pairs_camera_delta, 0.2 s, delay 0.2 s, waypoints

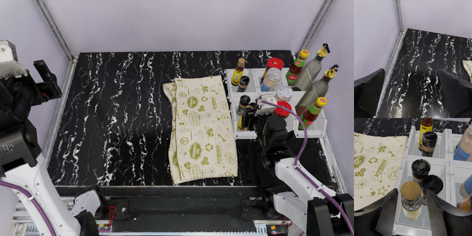R 272 -27 948, -16 -74 66, 98 -16 6, 47. L -361 -97 637, -20 -72 66, 98 -20 8, 86. Camera 953, -2 -51 -86

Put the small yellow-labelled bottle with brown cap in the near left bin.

R: position x=+1 y=-10 z=-33 rotation rx=+0.1 ry=-0.2 rz=+0.0 grip=+1 | L: position x=+0 y=+0 z=+1 rotation rx=-0.5 ry=-0.3 rz=-0.5
